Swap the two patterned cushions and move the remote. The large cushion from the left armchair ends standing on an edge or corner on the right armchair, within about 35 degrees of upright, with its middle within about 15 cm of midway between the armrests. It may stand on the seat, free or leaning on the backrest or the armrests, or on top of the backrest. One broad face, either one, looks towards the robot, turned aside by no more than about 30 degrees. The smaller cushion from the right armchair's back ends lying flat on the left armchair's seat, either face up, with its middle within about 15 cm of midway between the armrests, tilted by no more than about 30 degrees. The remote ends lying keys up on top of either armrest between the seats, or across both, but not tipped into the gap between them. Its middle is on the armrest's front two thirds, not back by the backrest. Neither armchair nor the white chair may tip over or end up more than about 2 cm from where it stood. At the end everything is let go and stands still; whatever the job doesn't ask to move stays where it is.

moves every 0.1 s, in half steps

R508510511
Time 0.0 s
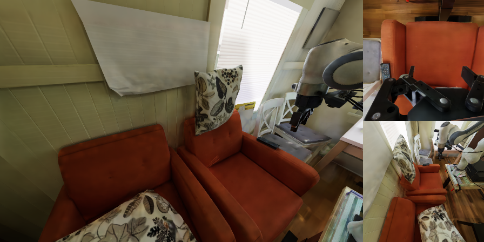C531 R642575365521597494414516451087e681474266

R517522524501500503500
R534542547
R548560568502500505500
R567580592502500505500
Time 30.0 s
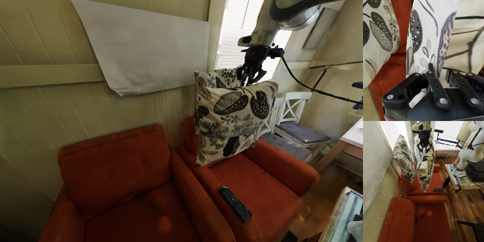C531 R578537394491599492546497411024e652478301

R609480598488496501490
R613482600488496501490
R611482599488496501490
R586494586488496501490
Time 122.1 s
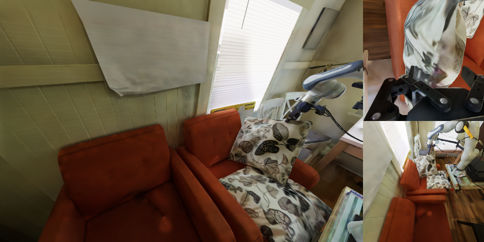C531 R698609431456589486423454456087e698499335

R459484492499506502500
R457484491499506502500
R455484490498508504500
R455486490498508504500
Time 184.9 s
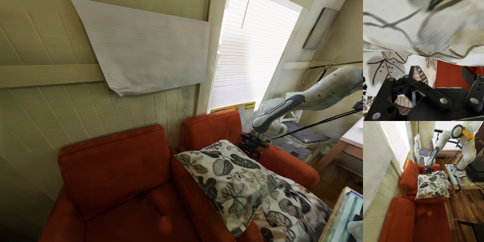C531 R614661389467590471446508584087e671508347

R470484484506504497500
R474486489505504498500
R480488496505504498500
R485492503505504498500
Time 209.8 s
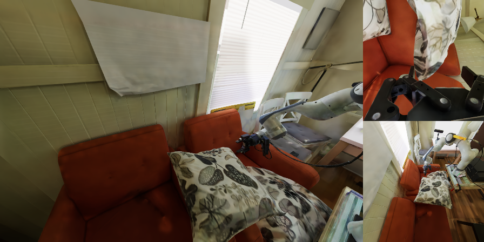C531 R600642402408525469471405509087e697532355

hold
hold
hold
hold
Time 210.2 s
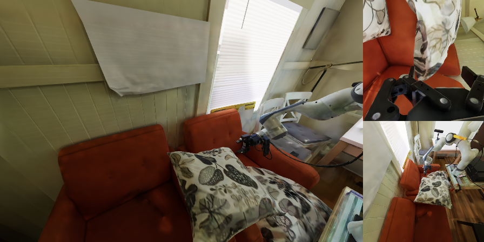C531 R600642402408525469471405509087e697532355

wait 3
R479508493
R458514485
R440520477
R425524474503500499500
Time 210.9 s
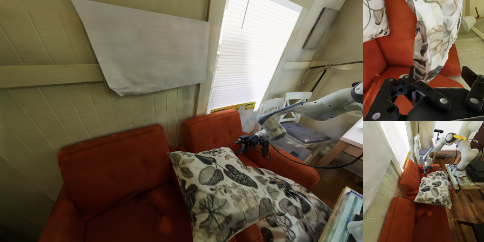C531 R596643400408525470471405509087e696532355

R419528473
R418530475
R423530480
R427530484499502502500
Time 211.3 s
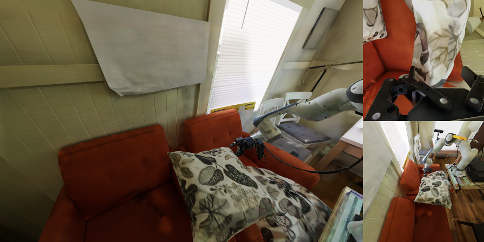C531 R586646395409527469469405508087e691532357

R441526492
R453522496
R462520500
R464518504500504504500
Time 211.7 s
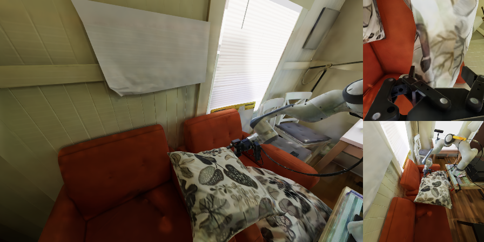C531 R581647393409528470469405508087e689534358

R462518503
R461518502
R460518499
R460518499
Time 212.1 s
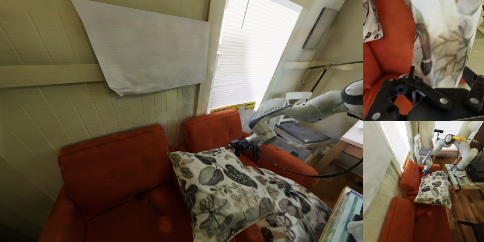C531 R578648392409528471469405508087e688535358

R465516502
R469516499
R472516501
R475516500
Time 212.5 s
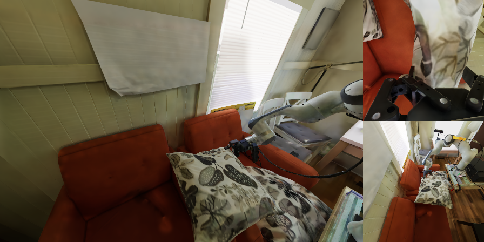C531 R577648392409528471468405508087e687535358

R475514500
R475514500
R477514501
R482514504
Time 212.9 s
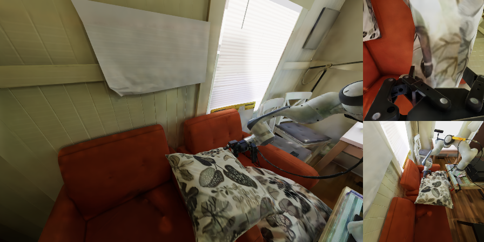C531 R575649392408527471470405508087e687537359

R489512503
R496508503
R502504501
R505500498
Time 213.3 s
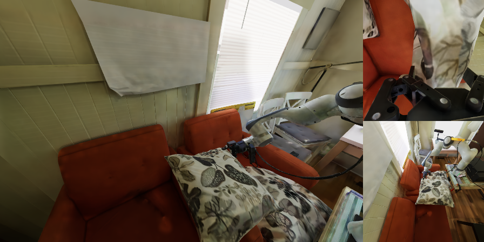C531 R574650393407525472471405509087e687540359

R505498498
R505498498
R505498498
R505498498
R505498498
R505498498
R505498498
R505498498
R505498498
R505498498
R506498497
R506498497
R505498498
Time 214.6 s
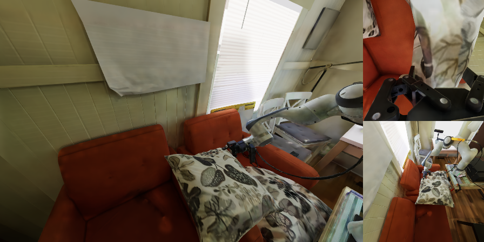C531 R574650393408526471471405508087e687539359

R504498497
R502498496
R500498496
hold
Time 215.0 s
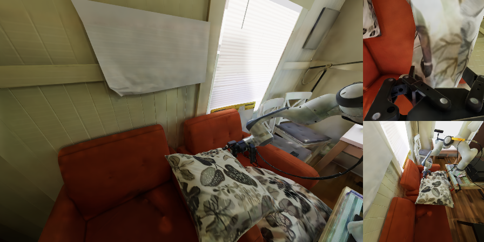C531 R574650393408526471470405508087e686539359

hold
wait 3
Re475488500
Re448474500
Re421462499
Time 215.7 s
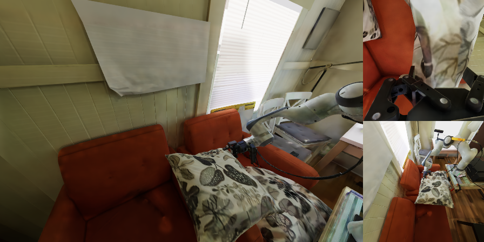C531 R575651392408526471470405510087e683537359

R494498503e403456496
R490496506e394460492
R489496508e395468490
R492498507e399478486
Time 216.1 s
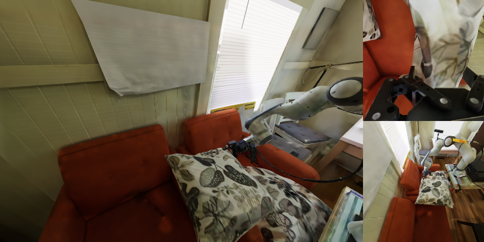C531 R574650392409527470469405508087e669530358

R499502506e406488485
R504506505
R507506504
R505504503
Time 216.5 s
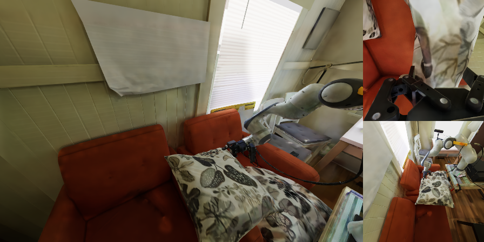C531 R574650392409527470469405508087e659528356

R505502503
hold
hold
hold
